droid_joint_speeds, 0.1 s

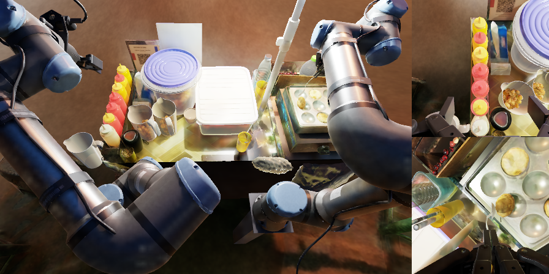R joints -104 -87 -97 -78 103 32, 471 -495 327, 18 18 -97, -70 -66 -26, 2. L joints -45 -55 -109 -84 70 40, 380 363 432, 49 0 -87, 0 -100 0, 87. Camera -188 -11 936, 52 -3 -86, -3 -100 2

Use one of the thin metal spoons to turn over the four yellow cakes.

[-0.04, 0.02, -0.19, 0.17, -0.03, -0.09, 1.00, 0.00, 0.00, 0.00, 0.00, 0.00, 0.00, 0.00]
